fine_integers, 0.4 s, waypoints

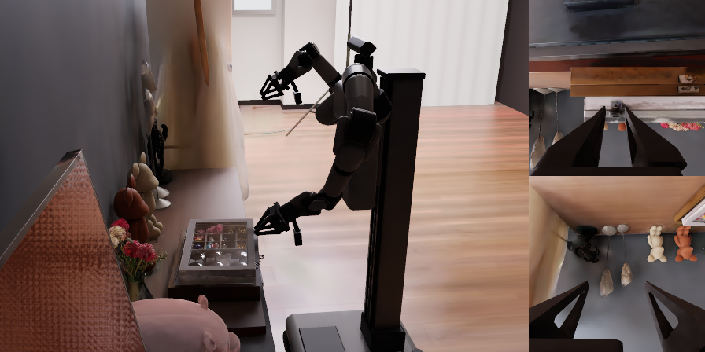R 280 -253 399, 78 0 -62, 2 100 2, 89. L 340 194 72, 85 -6 -53, 7 100 0, 30. Camera 482 1800 838, -9 -93 -34, -100 10 0
28022,-25313,39868,356,22401,150,8944,34048,19355,7193,728,21251,-364,2975

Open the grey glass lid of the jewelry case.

28022,-25313,39868,356,22401,150,8944,34066,19415,7169,764,21392,-395,1704
